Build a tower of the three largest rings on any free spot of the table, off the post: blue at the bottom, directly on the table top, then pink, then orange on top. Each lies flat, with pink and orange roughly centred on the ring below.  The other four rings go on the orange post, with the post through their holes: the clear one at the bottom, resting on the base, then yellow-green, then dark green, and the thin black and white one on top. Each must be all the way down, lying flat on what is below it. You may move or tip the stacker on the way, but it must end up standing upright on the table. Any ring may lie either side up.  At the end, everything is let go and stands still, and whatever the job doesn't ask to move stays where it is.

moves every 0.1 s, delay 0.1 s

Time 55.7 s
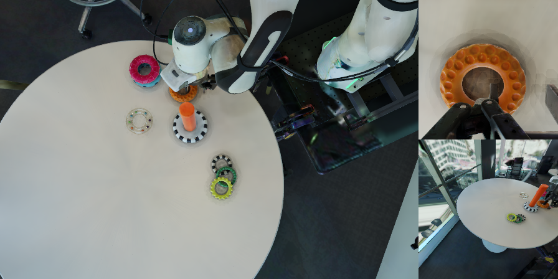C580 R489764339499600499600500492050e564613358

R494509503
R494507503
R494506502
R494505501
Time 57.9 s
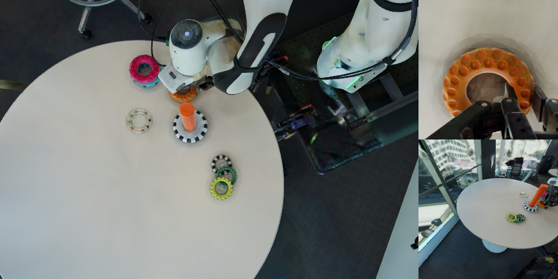C580 R487766340500600500600500491020e562614358

R501500500500500500480
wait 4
R501491500
R501482500
R496465501
R491451503
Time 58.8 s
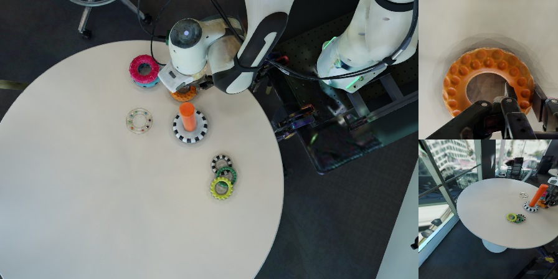C580 R487763340501600501600500491020e565613358

R480440509
R471435513
R464448517
R459464518
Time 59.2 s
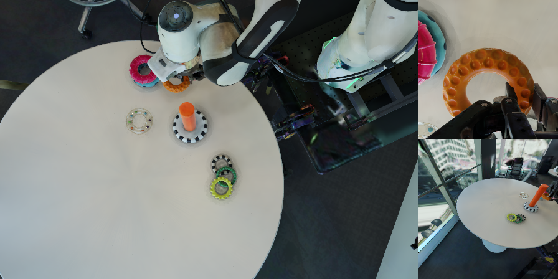C580 R481745343500600502600500490020e572609358

R457480517
R454495518
R451505519
R450512519
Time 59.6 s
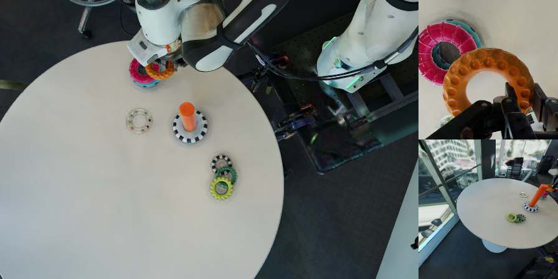C580 R470737348499600501600501490020e571609359

R458515516
R469523512
R478527508
R485529506
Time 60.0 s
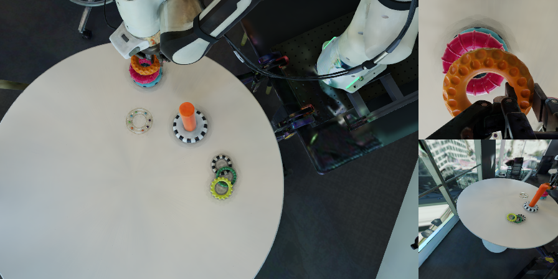C580 R462740351500600500599500490020e564613361

R487527505
R487524505
R486522505
R486520505
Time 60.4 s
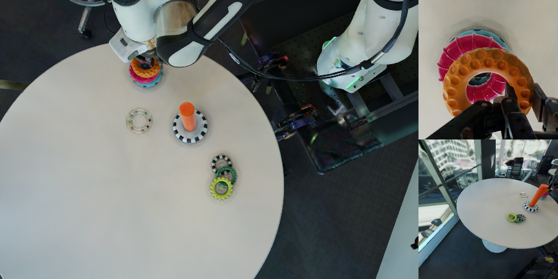C580 R462746352502600500600498490020e560615362

R486519505
R486519505
R486518505
R487516504
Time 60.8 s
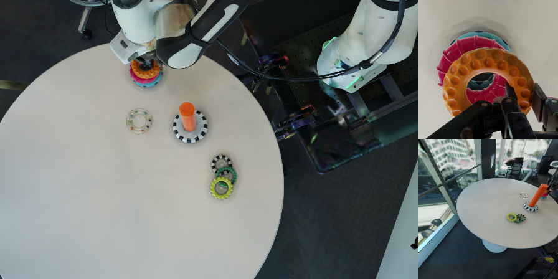C580 R461749352502600500600498491020e558617362

R488513504
R489511504
R489509504
R489509504
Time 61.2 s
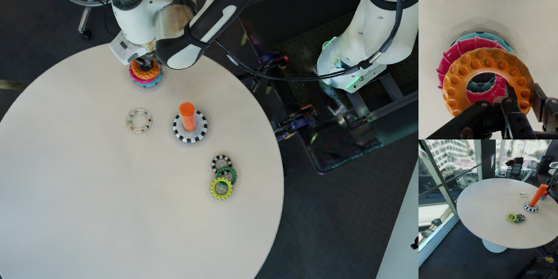C580 R461749352502600500600498491020e557617362

R489509504
R491509503
R494507501
R496504500
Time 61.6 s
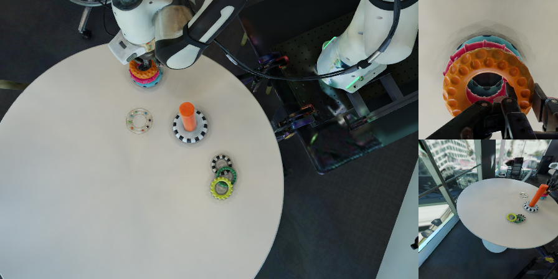C580 R458752353500600500600500491020e556618363

R498501499
hold
R501497500
R502498500
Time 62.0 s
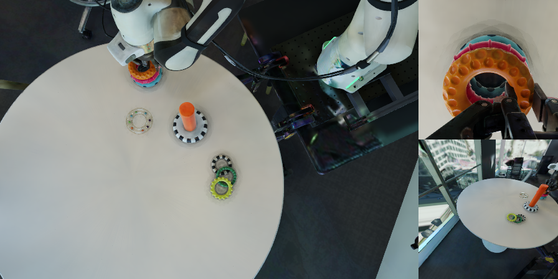C580 R457752353500600500600500491020e554619363

R502498501
R502498501
R502498501
R502498500
R502498500
R502498500
R502498500500500500530
R503499500500500499530
R503499500500500499530
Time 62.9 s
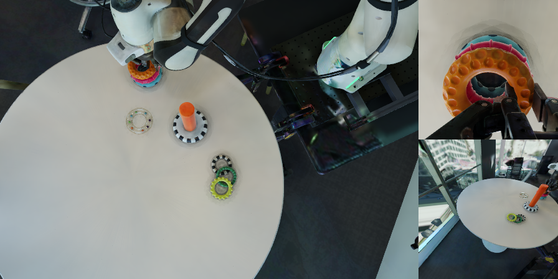C580 R457752353500600500600500492034e555619363

R503500500500501499521
R503500500500501499511
R503500500
R503500500
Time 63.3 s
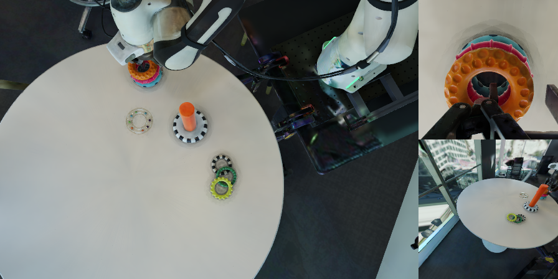C580 R457752353500600500600500492050e555619363

R503500500
hold
hold
hold
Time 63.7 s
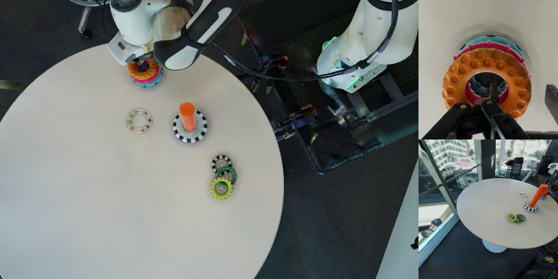C580 R458752353501600500600499491050e555619363

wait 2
R500490499
R500480499
R498468493502499501538
R496461487505498501538
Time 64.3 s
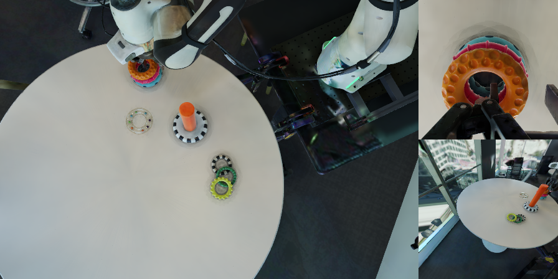C580 R458748353501600501600500491053e557617361

R493469473512495501534
R489481463518493502525
R486494457522492502516
R483503455523492502507
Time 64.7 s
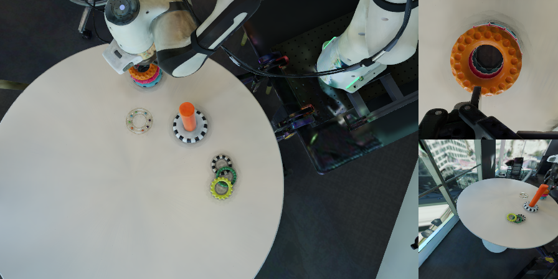C580 R458739344499599515600502497088e560616356

R479510459523492502500
R475516462523492502500
R473524464523492502500
R473529465524492502500
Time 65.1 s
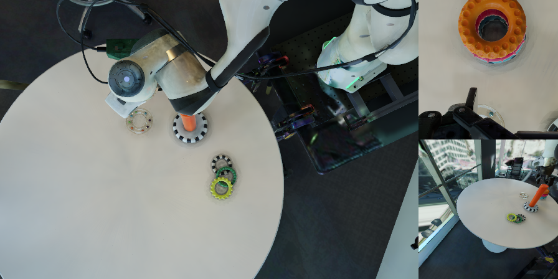C580 R457741330494591541600503508088e555621345

R473534464524492503500
R472536463524492503500
R475529474517494502500
R476528476516495502500
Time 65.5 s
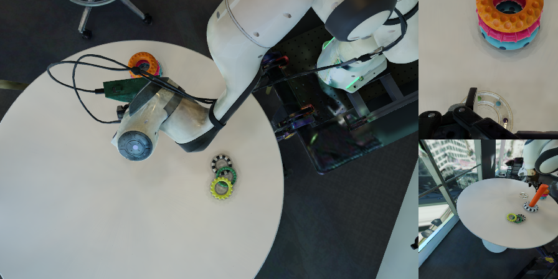C580 R455747321489581557599502516088e549628336

R476525480515495502500
R477523480515495502500
R480520482511496502500
R482520483509497502500
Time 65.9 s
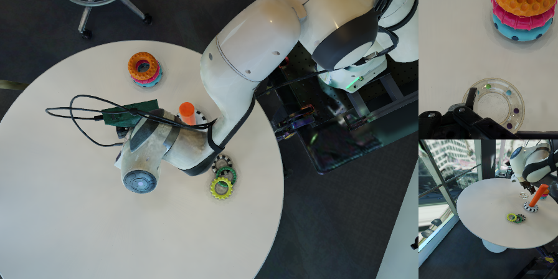C580 R452752316486573567598501520088e545637328

R484518486508497502500
R484517488508497502500
R486517488508497502500
R487517488507498502500
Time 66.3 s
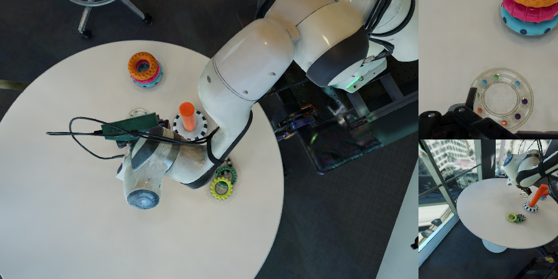C580 R450754313483568571597500523088e544642323

R488517489507498502500
R488516489506498501500
R488516490506498501500
R489515492505498501500
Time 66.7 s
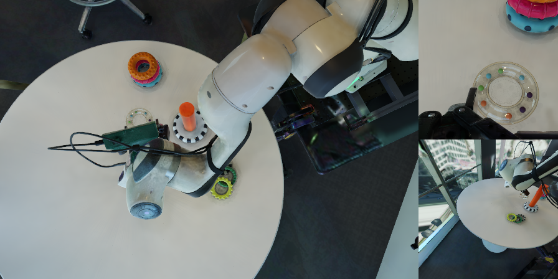C580 R449756310482564575597499524088e543647320

R489513495503498501500
R490512496
R491510498
R492510498
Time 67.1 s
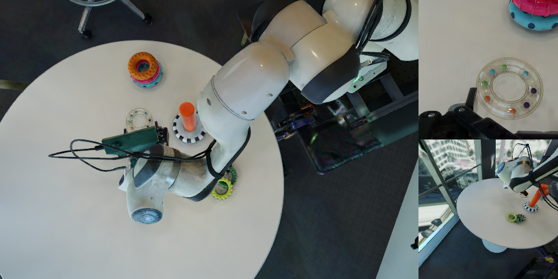C580 R449756309481563576597500525088e543649318

R493510498
R494510498
R496508498
R497504498
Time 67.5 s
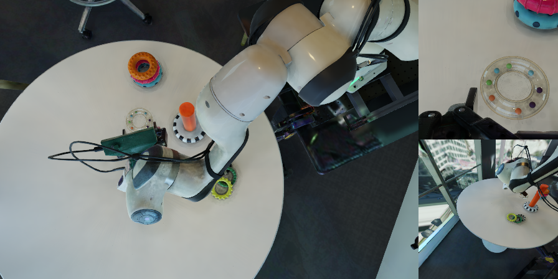C580 R447759309480562576597500526088e542651318

R499500499
R500498499
R501497500
R502498500
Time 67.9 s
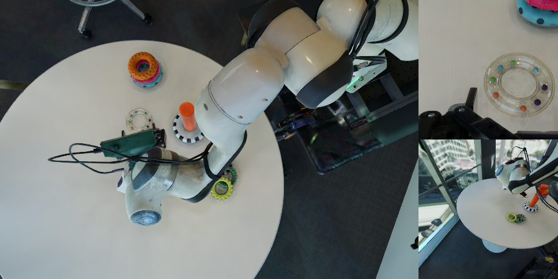C580 R446759309480562576597500526088e541653318

R502499501
R502499501
R502499501
R502499501
R502499501
R502499501
R501505509
R500510515
R498513520
R497513519
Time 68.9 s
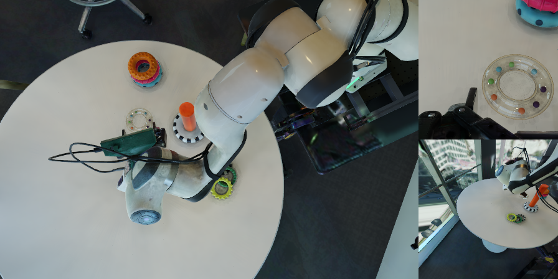C580 R447760311481561577597499525088e541653318

R495514516
R494514512
R494513510
R494513508
